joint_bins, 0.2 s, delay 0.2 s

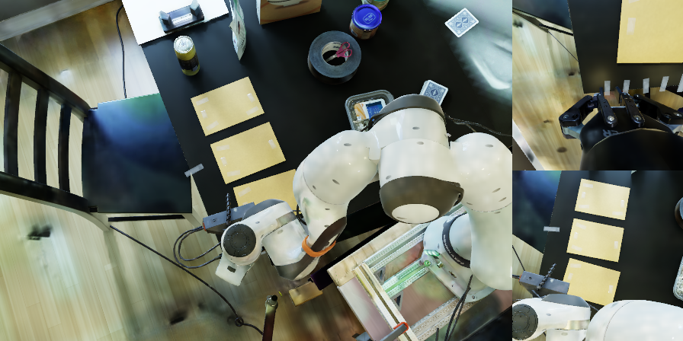R joints 31 40 25 -124 -40 155 -78, 272 462 21, 0 -1 -100, -24 -97 1, 31. Camera 152 485 1383, 22 -12 -97, -54 -84 -1

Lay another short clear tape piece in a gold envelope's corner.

128 129 128 129 127 128 128 90
